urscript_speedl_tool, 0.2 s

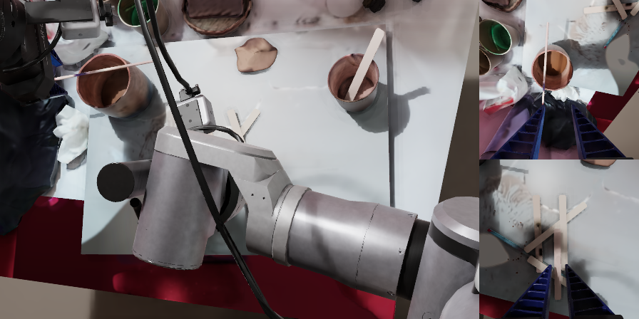R -206 814 131, -9 96 26, 96 0 30, 21. L -415 696 252, 0 100 0, 22 0 -98, 40. Camera 859, -24 95 18, 97 25 0

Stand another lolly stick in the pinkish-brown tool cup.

speedl(in_tool([0.003, -0.003, -0.002, -0.01, 0.00, 0.04]), a=5) # right
rq_move(204) # right
speedl(in_tool([0.000, 0.000, 0.000, 0.00, 0.00, 0.00]), a=5) # left
rq_move(157) # left
